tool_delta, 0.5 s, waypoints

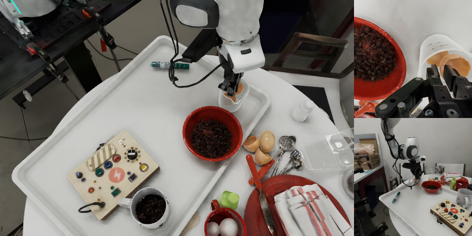R 154 570 381, 14 99 -7, 54 -2 84, 12. Camera 659, -1 89 46, 100 1 0

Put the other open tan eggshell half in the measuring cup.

R495499445500500500511
